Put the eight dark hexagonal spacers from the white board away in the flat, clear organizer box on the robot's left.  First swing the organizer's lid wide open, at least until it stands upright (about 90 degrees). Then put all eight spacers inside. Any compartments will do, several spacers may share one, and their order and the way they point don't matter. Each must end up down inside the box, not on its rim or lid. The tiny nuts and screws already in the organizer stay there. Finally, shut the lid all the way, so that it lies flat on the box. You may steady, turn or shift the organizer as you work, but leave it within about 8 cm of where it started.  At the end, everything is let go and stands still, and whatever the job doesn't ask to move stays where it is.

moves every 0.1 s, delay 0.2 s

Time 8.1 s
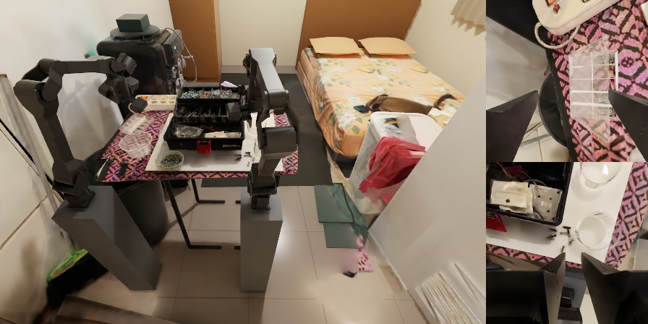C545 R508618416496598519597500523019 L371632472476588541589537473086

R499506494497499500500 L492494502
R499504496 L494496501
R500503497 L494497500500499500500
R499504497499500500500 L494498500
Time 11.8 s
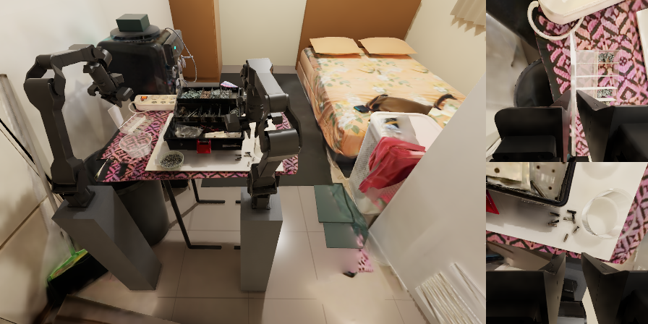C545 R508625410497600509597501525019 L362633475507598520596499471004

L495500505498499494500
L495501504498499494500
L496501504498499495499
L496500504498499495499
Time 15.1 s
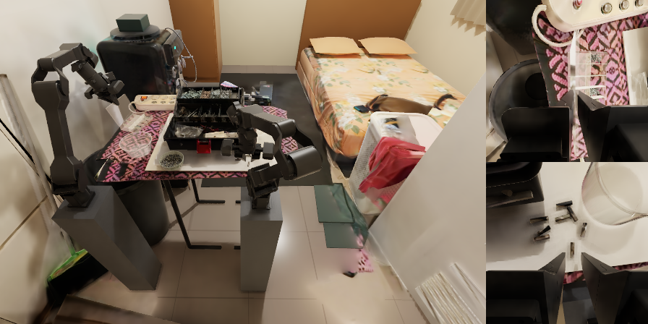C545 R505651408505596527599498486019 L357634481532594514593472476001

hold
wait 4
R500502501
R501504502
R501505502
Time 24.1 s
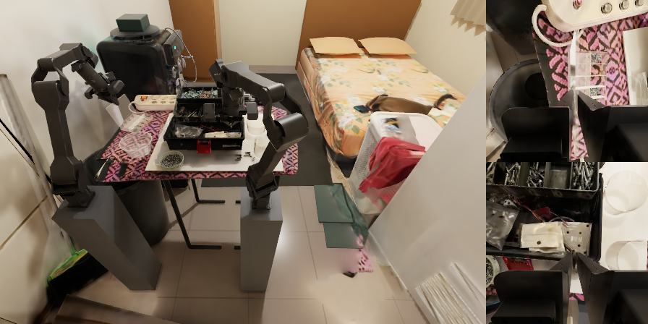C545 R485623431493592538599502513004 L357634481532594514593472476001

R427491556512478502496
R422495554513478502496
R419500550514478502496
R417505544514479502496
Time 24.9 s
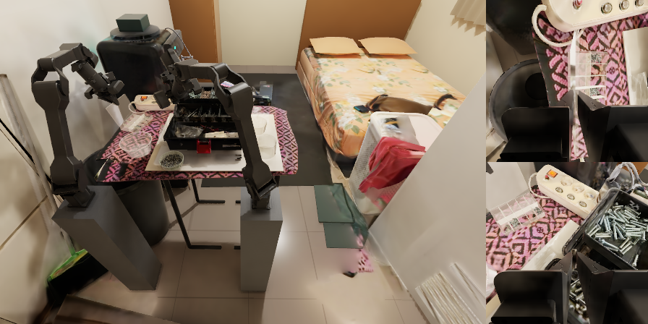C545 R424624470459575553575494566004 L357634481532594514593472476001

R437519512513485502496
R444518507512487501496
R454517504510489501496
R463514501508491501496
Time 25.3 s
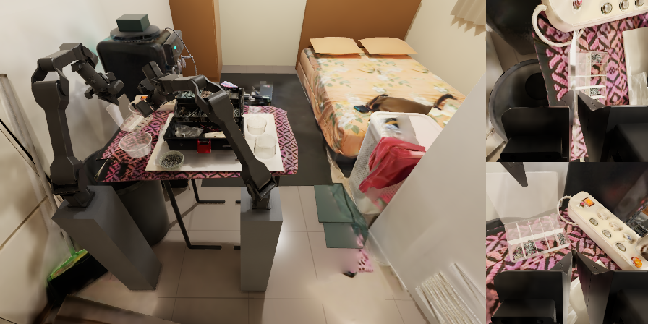C545 R396633476445564554558483580004 L357634481532594514593472476001

R474511500506493501496
R485506500504496501496
R494502499
hold
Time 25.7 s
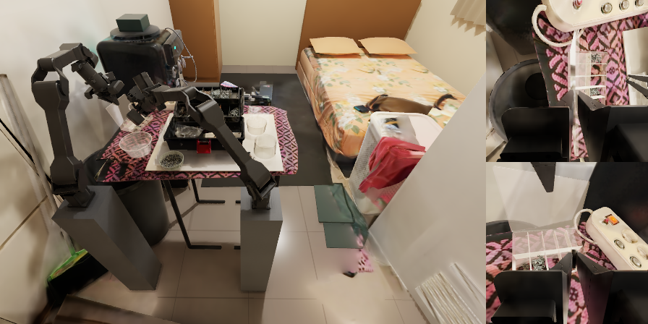C545 R383640477437558553548476584004 L357634481532594514593472476001

hold
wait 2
R499503503
R497506507500498501496
R497510508501497501496
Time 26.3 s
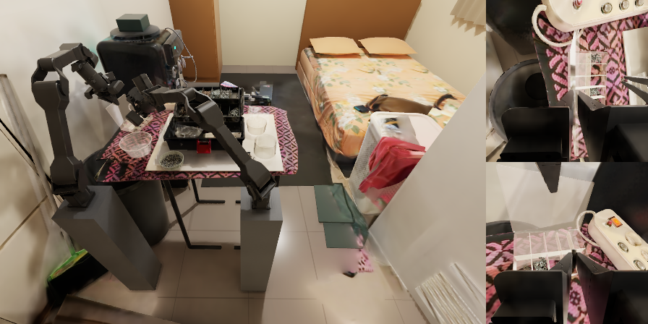C545 R382640477437557552547475584004 L357634481532594514593472476001

R497511509501497500496
R497511508500497500496
R496510507
R498510506500497501496
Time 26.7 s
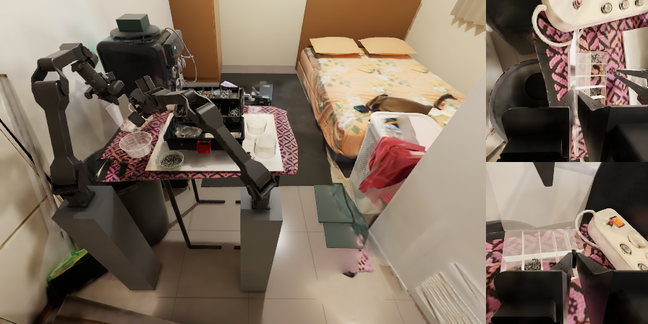C545 R381644480434556551545475586004 L357634481532594514593472476001

R498510506
R498511506501497501496
R498510506
R499507504
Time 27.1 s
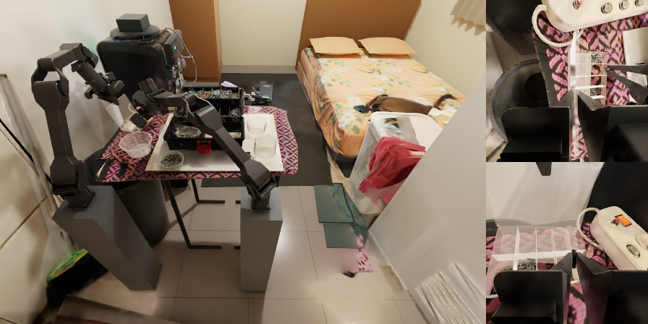C545 R380647482432555549543475587004 L357634481532594514593472476001

R499504501500499500496
hold
hold
R500501501500500500515
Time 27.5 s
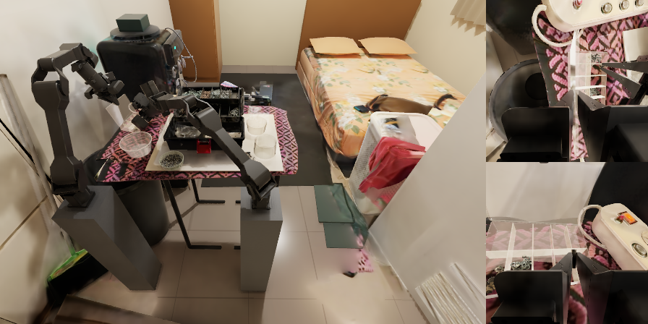C545 R380650483431554548541475588004 L357634481532594514593472476001

R500501501500500500515
R500501500500499500514
R500499500
R502494498
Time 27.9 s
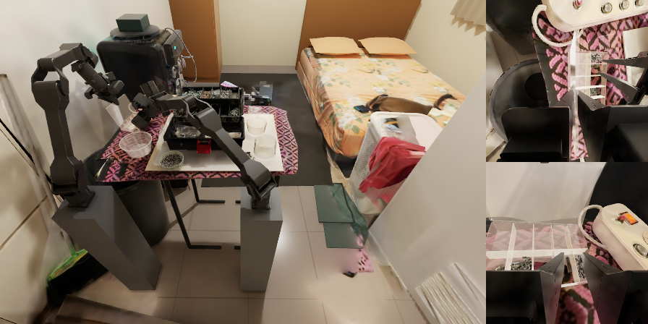C545 R379650483430554547541475588021 L357634481532594514593472476001

R502488496
R501489497
R501490496
R502489495
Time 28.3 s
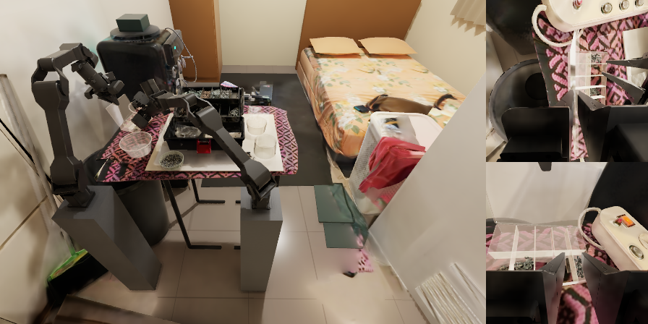C545 R380647483430554547540475588020 L357634481532594514593472476001

R502489494
R503487495
R503488494
R502490493
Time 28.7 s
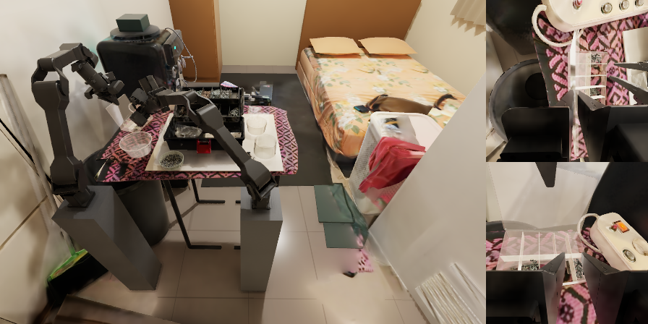C545 R381643481430554547540475588020 L357634481532594514593472476001

R501494496
hold
hold
hold
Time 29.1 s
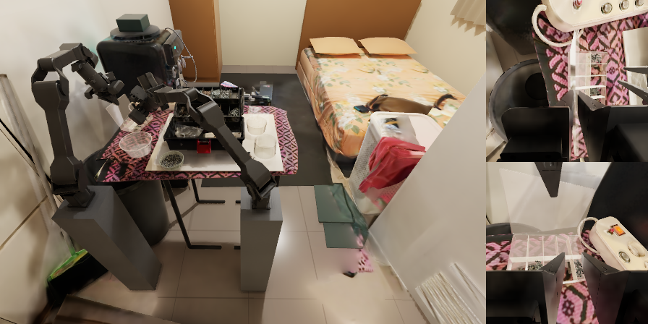C545 R381640479430554547540475588020 L357634481532594514593472476001

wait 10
R503498501500501500500
R511496501498502498500
R522491500495504497500
R533487499493506496500
R544484497492508495500
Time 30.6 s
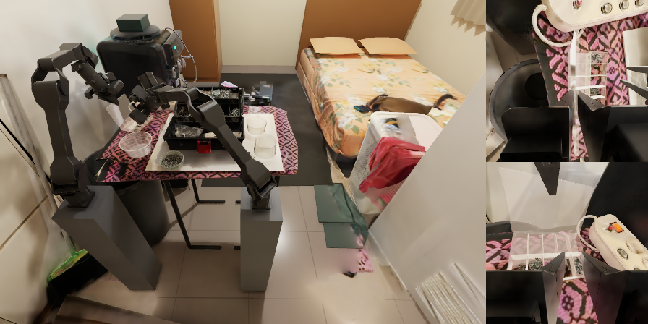C545 R384639479432556547541476588020 L357634481532594514593472476001

R554481492490509495500
R563481487488511494500
R570481480487512493500
R576482472486513492500
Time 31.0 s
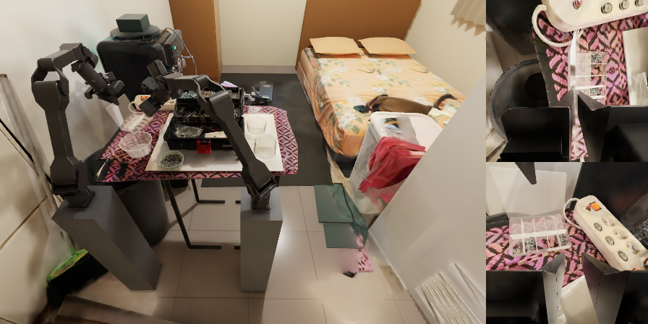C545 R403631477442566547550483585020 L357634481532594514593472476001

R581486465485514492500
R583490457485515492500
R583494449485515492500
R581498443485515492500
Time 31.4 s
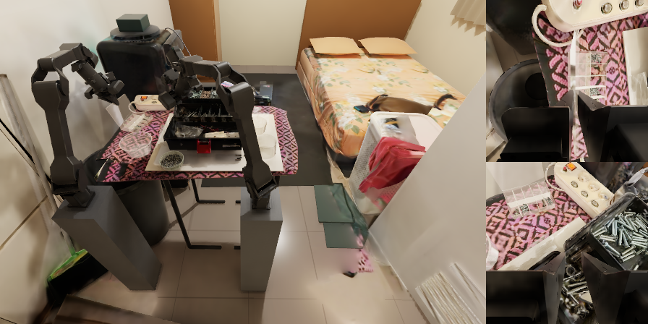C545 R433623466458580542564493577020 L357634481532594514593472476001

R576502439485514493500
R571506438487514493500
R564509438487514493500
R555511440488513494500
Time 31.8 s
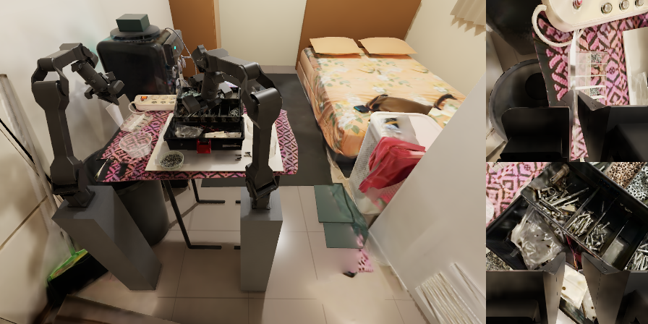C545 R466621443476592532578499563020 L357634481532594514593472476001

R547512445489511495500
R539512452491509495500
R530511460493507496500
R521509470494506497500
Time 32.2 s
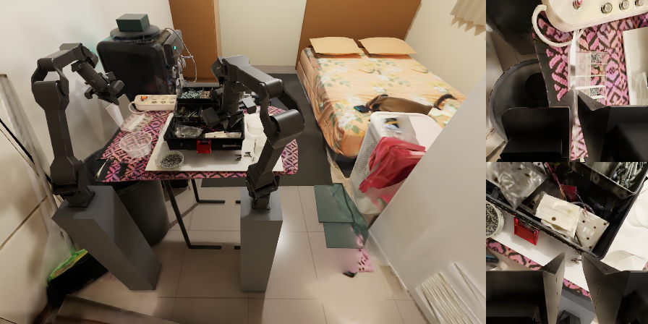C545 R487624421488597521587500549020 L357634481532594514593472476001

R512505483497504499500
R505502494
hold
hold
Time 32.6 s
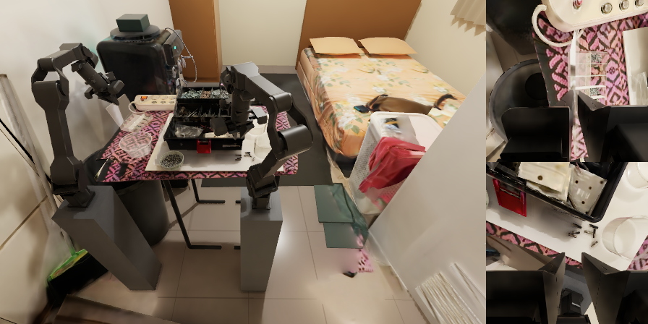C545 R495626410493599515591500542020 L357634481532594514593472476001

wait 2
R502505502500504500500
R510519507502514500500
R519537511504526500500
R527549510505535500500
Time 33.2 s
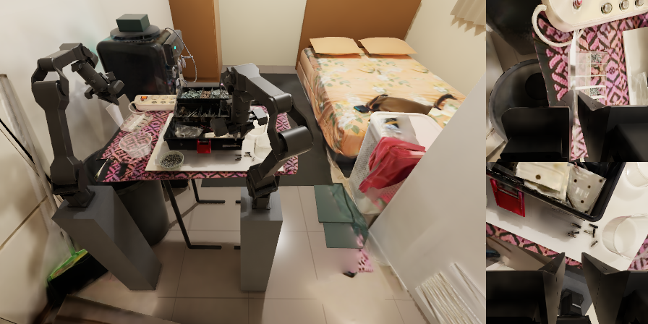C545 R496628411493598516592500538020 L357634481532594514593472476001

R529550506506537500500
R527544502506533501500
R518528500504521501500
R508512500502509500500
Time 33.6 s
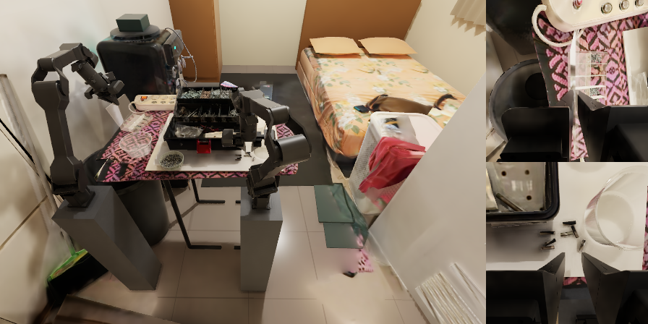C545 R506646414504597524600498493020 L357634481532594514593472476001

R501502500
hold
hold
hold
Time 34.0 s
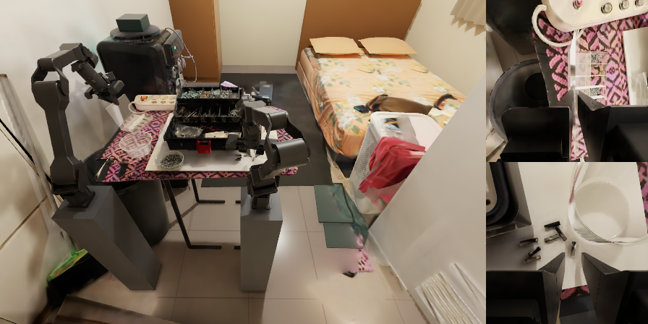C545 R509651414507596526598498480020 L357634481532594514593472476001

hold
R501504501
R501507503
R501510503
R501510503
R500508503
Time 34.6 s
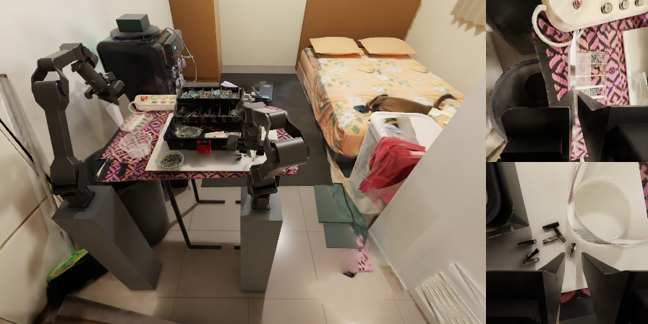C545 R509653415507596527598498479019 L357634481532594514593472476001

R500507502
R500505501
R500504501
R500503500
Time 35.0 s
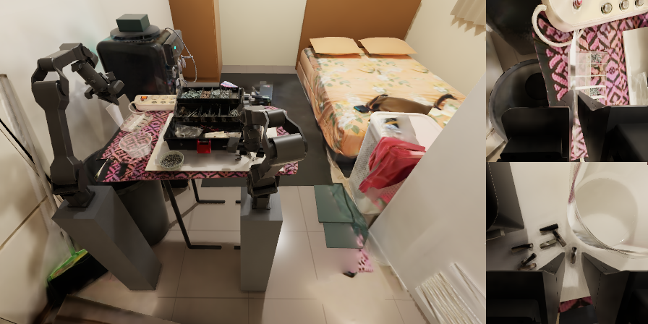C545 R510656416507596527598498479019 L357634481532594514593472476001

R500502501
R500502500500500500480
R500501500500500500480
R500501499499500500494
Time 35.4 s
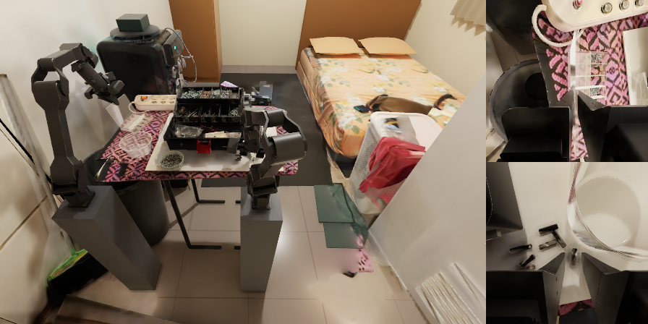C545 R509657416507596527598499479013 L357634481532594514593472476001

R501501499
hold
R501500499
R499494497
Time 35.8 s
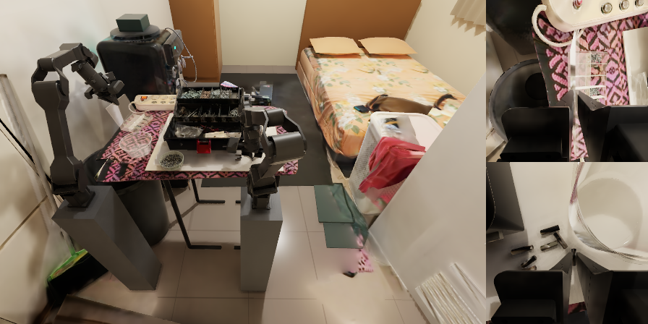C545 R509657416506596527598499479004 L357634481532594514593472476001

R499488496
R499490498
R498490498
R498488497
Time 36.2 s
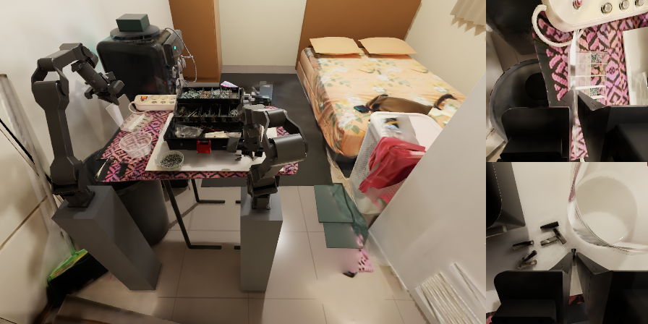C545 R509655415507596525598498480004 L357634481532594514593472476001

R498485497
R498489498
R498488499
R497486498
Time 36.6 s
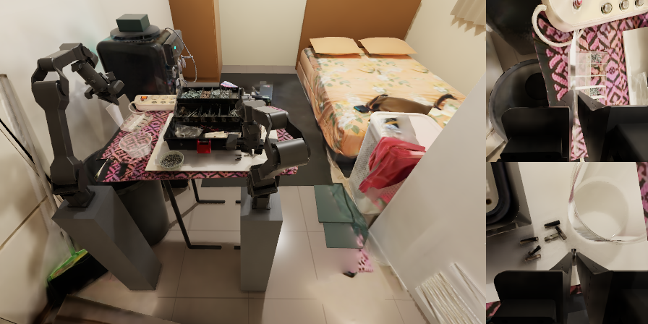C545 R509650414507596526598498480004 L357634481532594514593472476001

R496485498
R497488498
R497488499
R496486499
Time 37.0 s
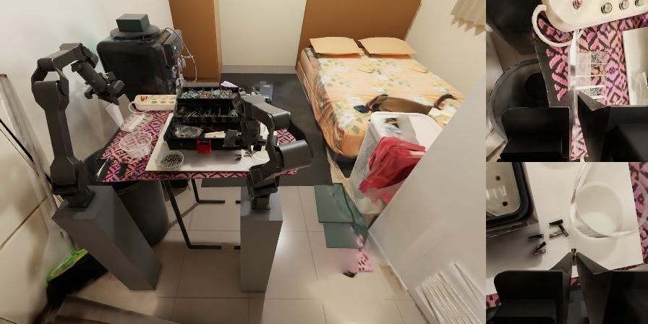C545 R508645413507596526598498480004 L357634481532594514593472476001

R495485498
R495488499
R495489499
R493488500
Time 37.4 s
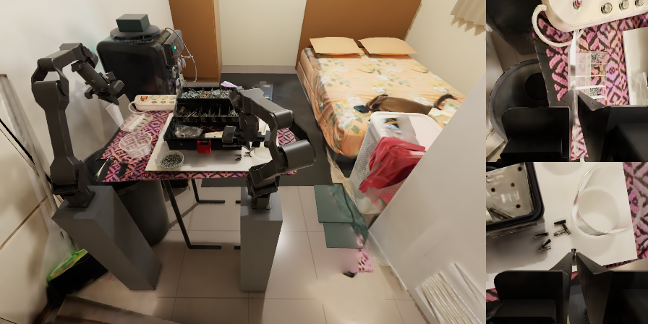C545 R506641412507596526598498480004 L357634481532594514593472476001

R492487500
R494491500
R494492501
R492490502
